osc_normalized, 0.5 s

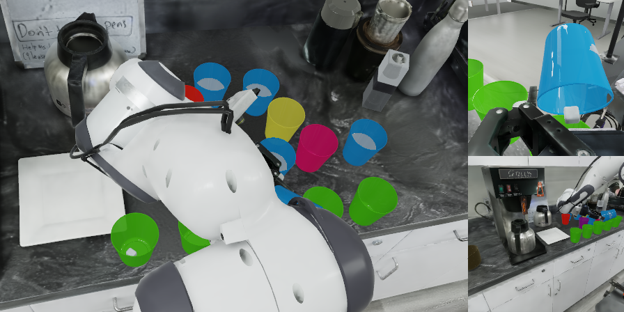R 489 -105 136, -74 -63 -23, -66 75 3, 74. Camera 178 164 854, 49 -26 -83, -24 -96 15

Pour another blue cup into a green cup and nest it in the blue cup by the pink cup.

[-0.001, -0.003, 0.007, 0.001, -0.001, -0.003, 0.21]
